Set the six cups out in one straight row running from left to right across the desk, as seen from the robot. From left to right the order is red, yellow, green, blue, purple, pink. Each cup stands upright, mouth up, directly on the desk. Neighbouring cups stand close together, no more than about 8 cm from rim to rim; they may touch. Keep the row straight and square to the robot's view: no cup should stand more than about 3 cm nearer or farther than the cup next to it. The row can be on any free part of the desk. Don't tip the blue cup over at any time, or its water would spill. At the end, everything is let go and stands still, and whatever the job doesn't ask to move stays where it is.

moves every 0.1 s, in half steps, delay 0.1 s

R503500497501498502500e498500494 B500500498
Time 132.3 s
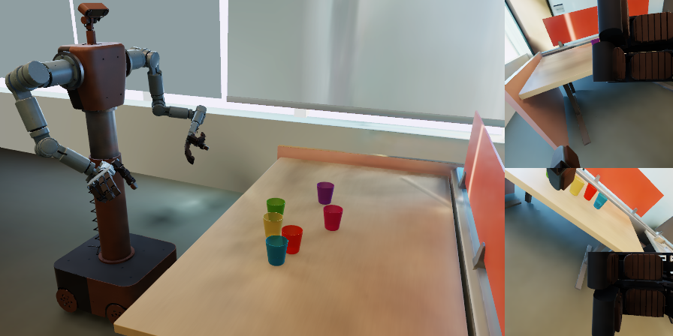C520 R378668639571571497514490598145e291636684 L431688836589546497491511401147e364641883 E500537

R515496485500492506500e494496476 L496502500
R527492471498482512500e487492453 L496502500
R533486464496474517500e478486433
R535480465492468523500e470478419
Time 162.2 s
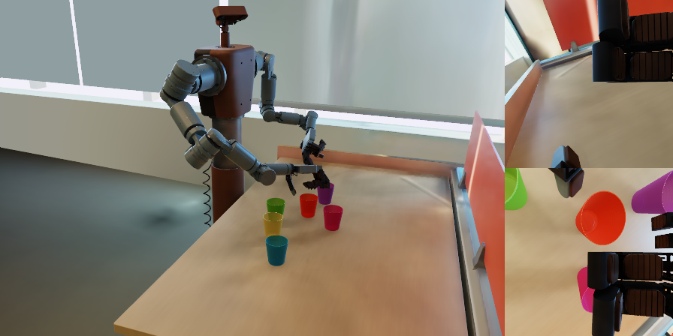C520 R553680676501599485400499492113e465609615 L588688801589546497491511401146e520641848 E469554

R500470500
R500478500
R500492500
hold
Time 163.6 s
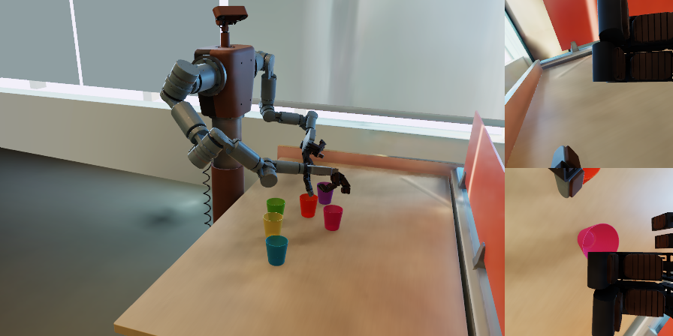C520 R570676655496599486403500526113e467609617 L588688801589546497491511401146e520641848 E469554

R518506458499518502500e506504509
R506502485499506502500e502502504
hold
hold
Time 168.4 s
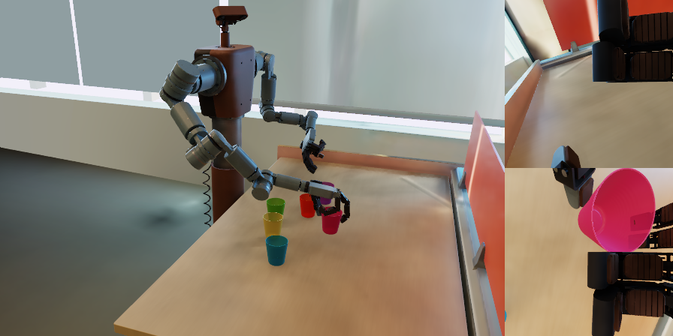C520 R569685621490599494421496561065e465611617 L588688801589546497491511401146e520641848 E469554

R434512329502552501490e473492473
R417510322500554503490e469490471
R402506321500556503490e467490471
R387502322499556502490e465490473
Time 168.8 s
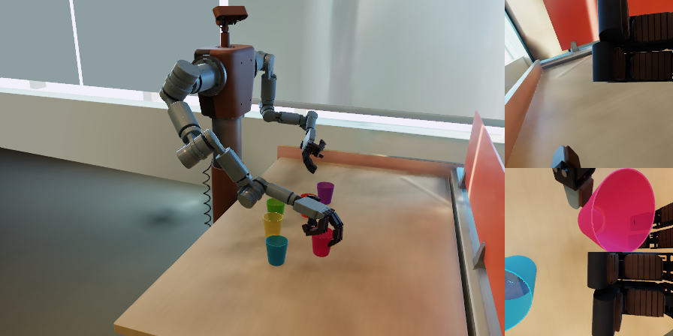C520 R554687585488599500451494587065e460609612 L588688801589546497491511401146e520641848 E469554

R372500332499556502490e467488474
R363496345495556504490e468488477
R359492361495554504490e470490481
R362490381496550502490e470488481
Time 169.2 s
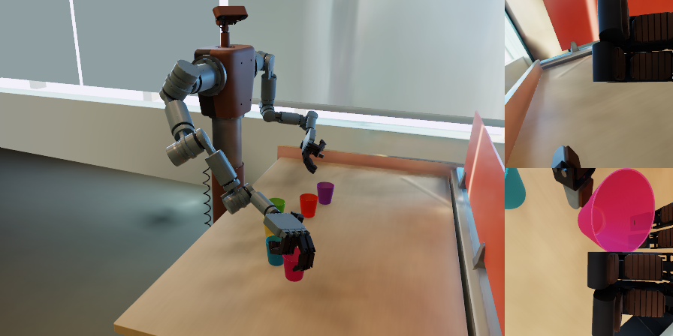C520 R530687553487599503486495599065e454607607 L588688801589546497491511401146e520641848 E469554

R369488398495544504490e473488483
R382488420495538504490e478490486
R401488439496530502490e481492489
R426492459497522500490e484494491
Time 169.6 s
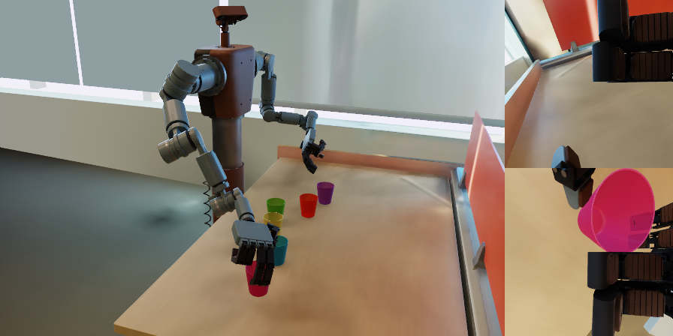C520 R500684530486599505522499598065e448605604 L588688801589546497491511401146e520641848 E469554

R458494477497512500490e491498496
R484498491e497500498
hold
hold
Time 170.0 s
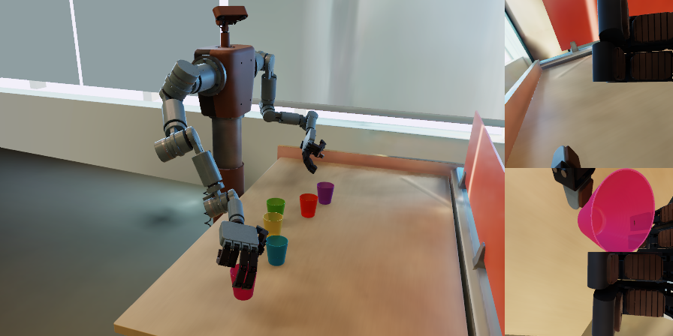C520 R492683525486599504530500596065e446604603 L588688800589546497491511401146e521641848 E469554

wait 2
R500512500
R500524500
R500530503
R502528501
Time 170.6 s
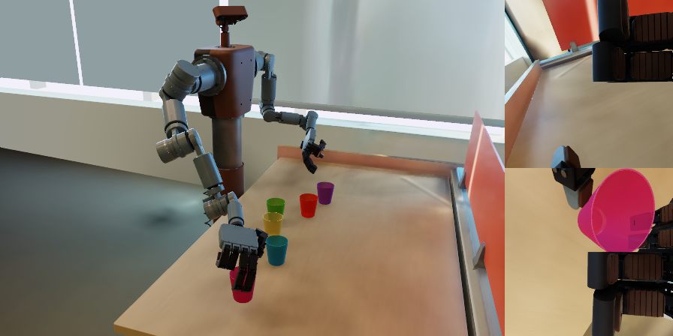C520 R491686525486599504530501595065e447607605 L588688800589546497491511401146e521641848 E469554

R502528501
R502524501
R500518503
R499516502
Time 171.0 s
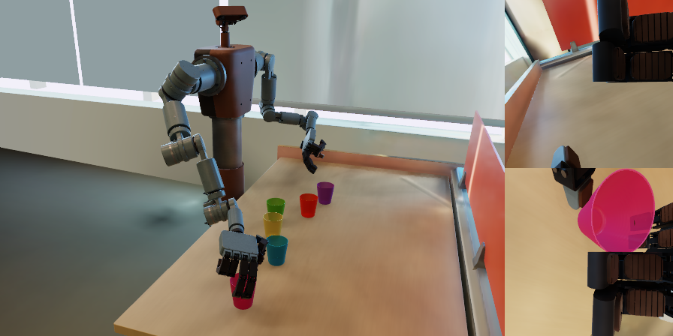C520 R492691525486599504530501595065e450612610 L588688800589546497491511401146e521641848 E469554

R500510500500500500540
R500502500500500500540
R500500500500500500540
R502500501500500500525
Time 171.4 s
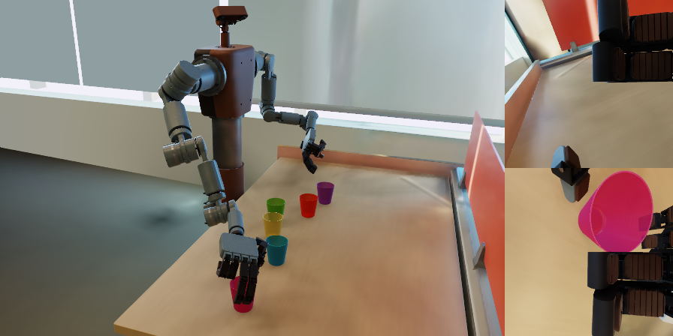C520 R492693525486599504530501595089e451615612 L588688800589546497491511401146e521641848 E469554

R502500501500500500514
hold
hold
hold
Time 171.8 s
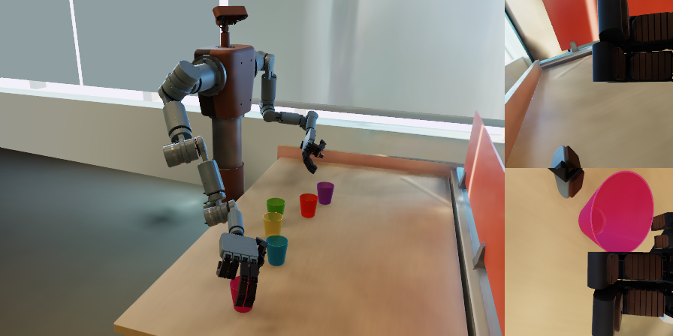C520 R492693525486599504530500595112e450614611 L588688800589546497491511401146e521641848 E469554

hold
R498490503
R497478505
R496470502
R497472505
R497472505
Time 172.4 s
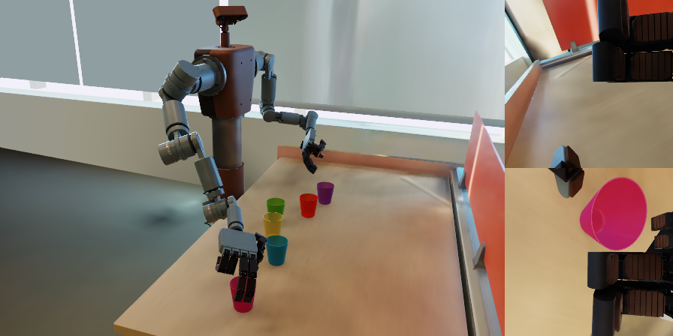C520 R491689526485599504530500596113e448609606 L588688800589546497491511401146e521641848 E469554

R499482502
R500482500
R500476500
R500472497
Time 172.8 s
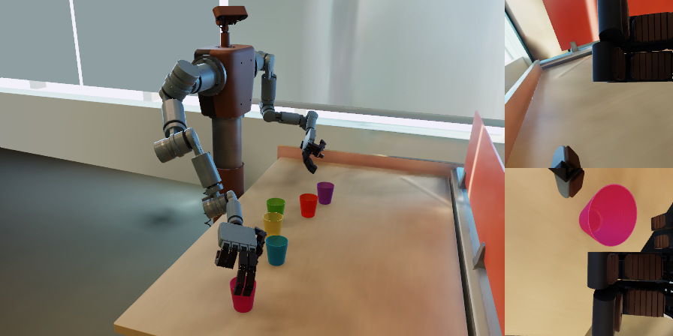C520 R490685527485599504530500595113e445604603 L588688800589546497491511401146e521641848 E469554

R501470498
R500470500
R500472500
R500484500
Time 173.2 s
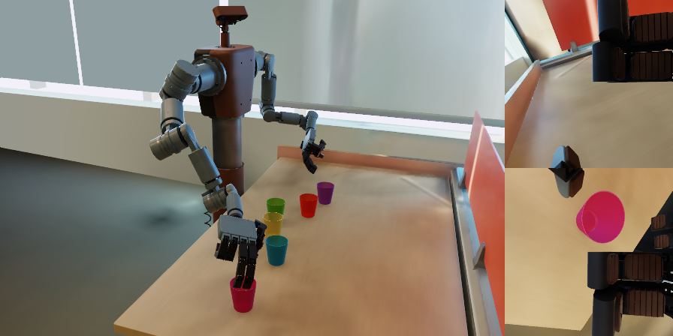C520 R490679527485599504530500595113e442600600 L588688800589546497491511401146e521641848 E469554

R500496500
hold
hold
R503498500e500500500
R510496503500496500500e498498499
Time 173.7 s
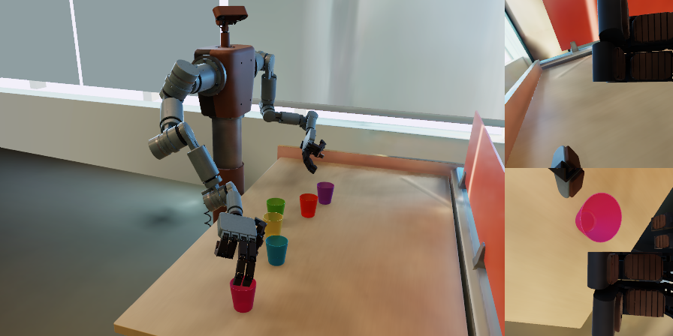C520 R490677527486599504530500595113e441599599 L588688800589546497491511401146e521641848 E469554

R520496507498490499500e498498499
R529494511497484498500e497498498
R538490515496480499500e497496498
R546490521496476499500e497496498
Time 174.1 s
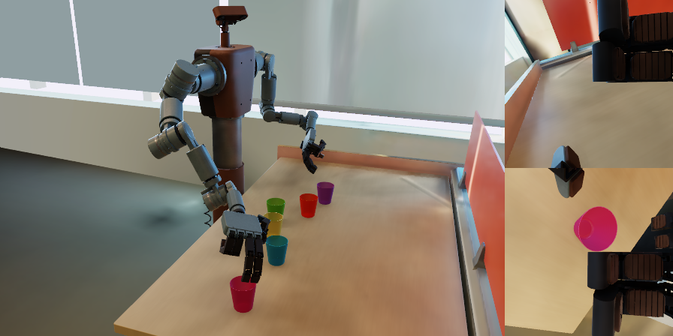C520 R496676529486599501521502598113e440599599 L588688800589546497491511401146e521641848 E469554

R552490530495472497500e494496498
R556490538495468497500e492496497
R561490546496466499500e492494497
R561490556496464499500e492494497
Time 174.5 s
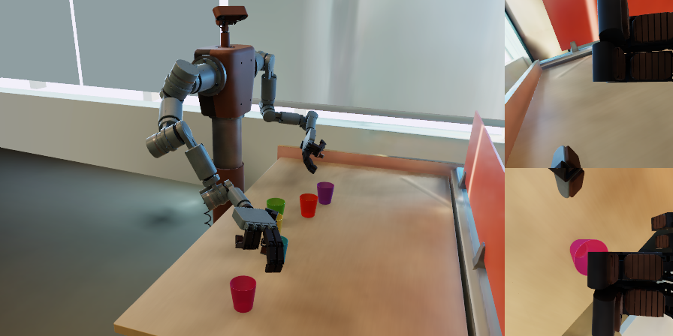C520 R507674536488599495499505600113e439598598 L588688800589546497491511401146e521641848 E469554

R560490568497460498500e491494496
R557492575497458498500e489492495
R551496583497456498500e491494496
R547498593498454499500e491492496
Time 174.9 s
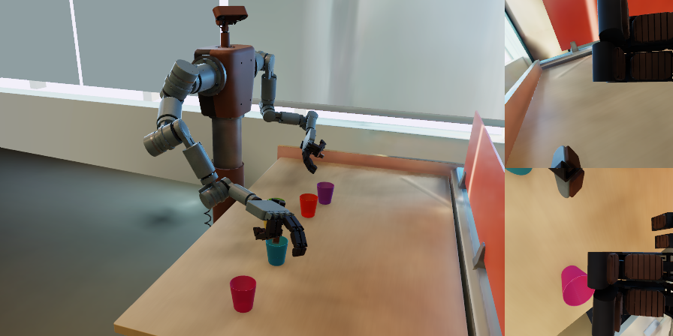C520 R519672549492599490473508596113e438596597 L588688800589546497491511401146e521641848 E469554

R538500601499454502500e489492495
R529500604499454502500e488492496
R520504610499454502500e488494496
R510506610499456502500e490494497
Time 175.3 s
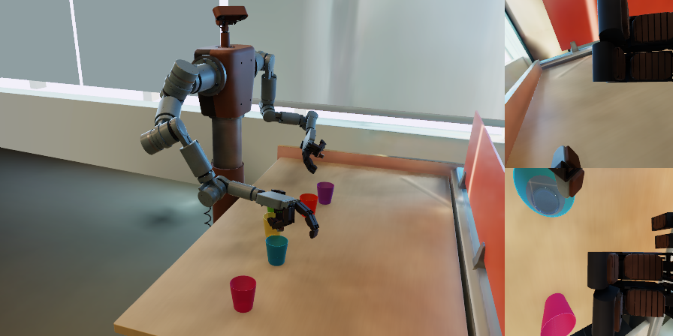C520 R528672574497599487438508578113e435595596 L588688800589546497491511401146e521641848 E469554

R500506610500456503500e491492496
R490508606501456506500e488492496
R484508602499458504500e490492497
R476508596499462504500e492494497
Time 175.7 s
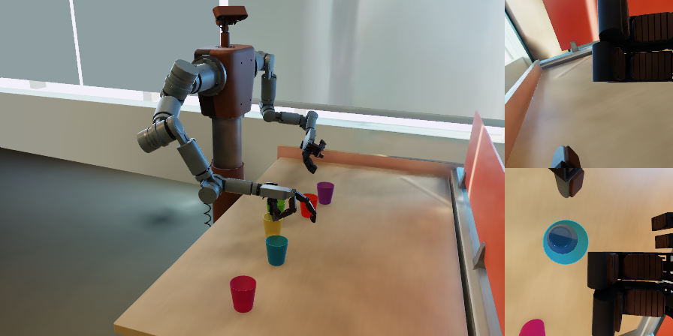C520 R528673597499599487415506553113e433593596 L588688800589546497491511401146e521641848 E469554

R470512589499464504500e491494499
R467510580499466504500e491496499
R466510572499468504500e491494499
R466508562499472504500e492494497
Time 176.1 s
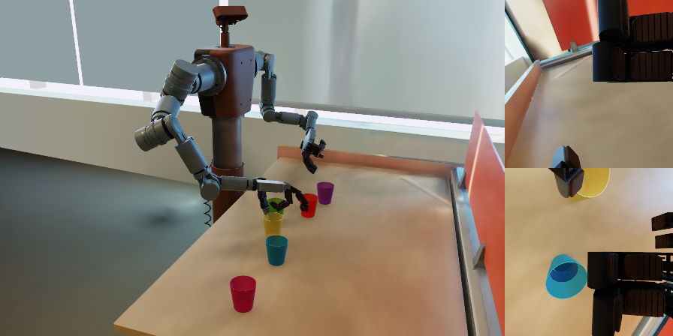C520 R523675614500599486405504531113e431592595 L588688800589546497491511401146e521641848 E469554

R467508553499476504500e494496498
R471508541498480503500e494496498
R475506531498484503500e496498499
R482504522500490503500e496498499
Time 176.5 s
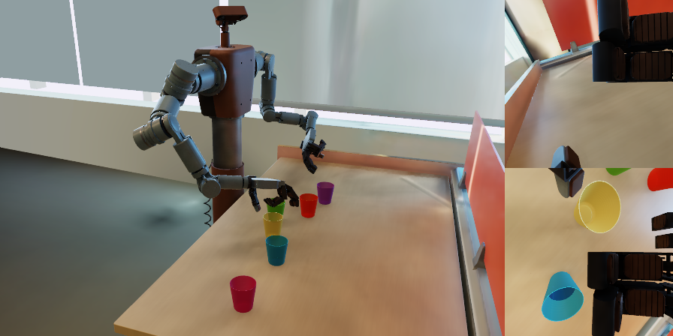C520 R515677627499599486401501512113e430591595 L588688800589546497491511401146e521641848 E469554

R492502511500494500500e498500499
R497502505e500500500
hold
hold
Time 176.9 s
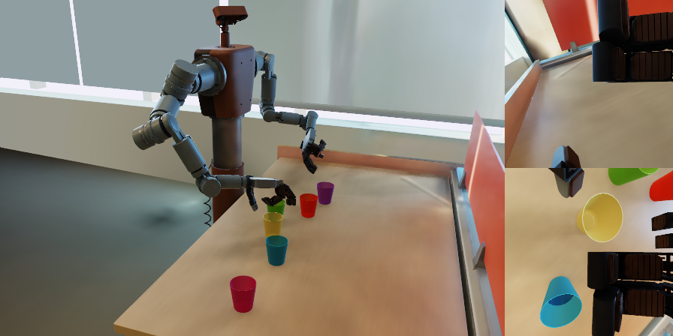C520 R513677629499599485400500508113e430591595 L588688800589546497491511401146e521641848 E469554

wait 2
R502512501
R502524501
R500526503
R500524503
R500522500
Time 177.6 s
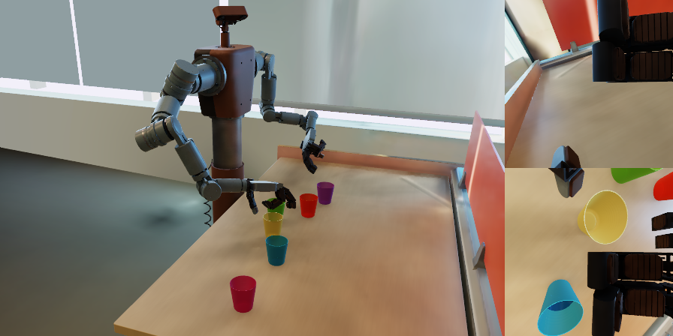C520 R513681629499599485400500508113e432593596 L588688800589546497491511401146e521641848 E469554

R500522500
R500522500
R499522502
R499522502e501518508
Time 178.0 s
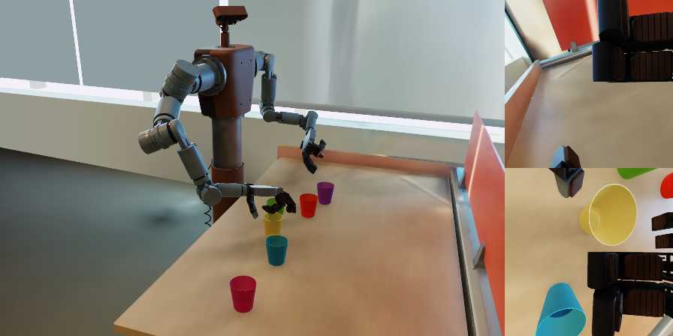C520 R513686629499599485400500507113e435597597 L588688800589546497491511401146e521641848 E469554

R503526502
R505528503
R505528503
R503526502
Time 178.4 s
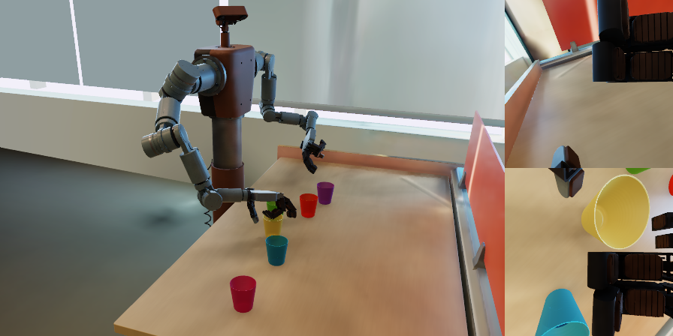C520 R514691629499599485400500507113e436601599 L588688800589546497491511401146e521641848 E469554

R503514502500500500460
R500504503500500500460
R500500500500500500460
R500500500500500500465
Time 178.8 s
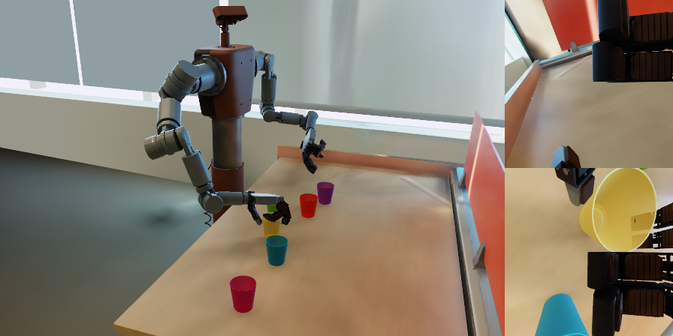C520 R514694630499599485400500507070e438603601 L588688800589546497491511401146e521641848 E469554

R500500500500500500481
R500500500500500500482
R500500500500500500482
R500488500
R500476500
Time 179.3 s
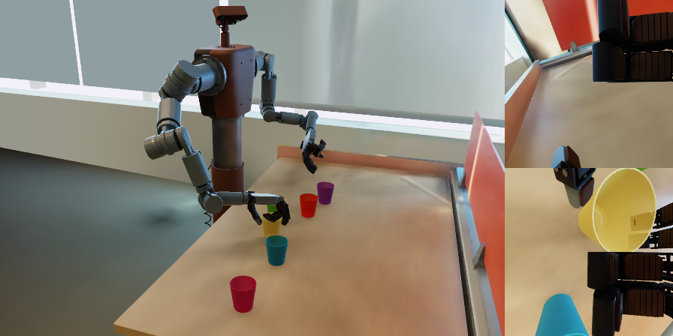C520 R514693630499599486400500507065e438603600 L588688800589546497491511401146e521641848 E469554

R500472500
R500470500
R501470498
R501470498
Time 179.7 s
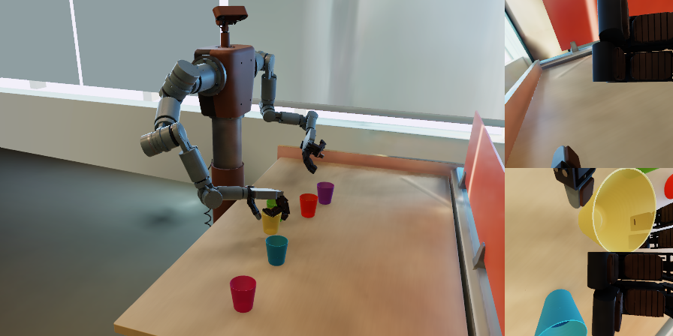C520 R514688630498599486400500508065e435599598 L588688800589546497491511401146e521641848 E469554

R501472498
R501472498
R500480500
R500480497
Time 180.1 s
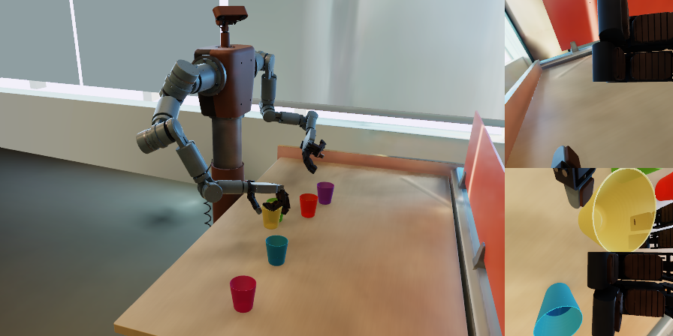C520 R514682630498599486400500508065e432595596 L588688800589546497491511401146e521641848 E469554

R500476500
R501472498
R501470498
R501470498
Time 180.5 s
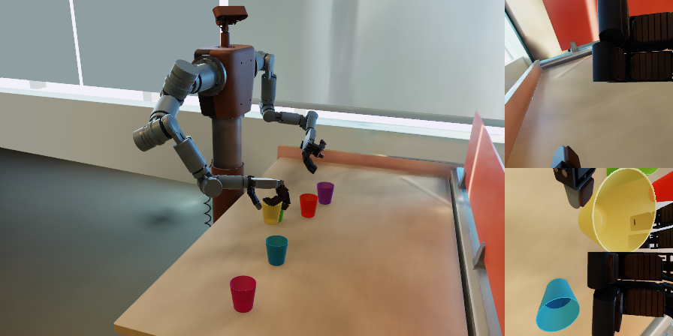C520 R514678630498599486400500508065e430592595 L588688800589546497491511401146e521641848 E469554

R500470500e471488499
R500470500e471490499
R498472499
R500482497
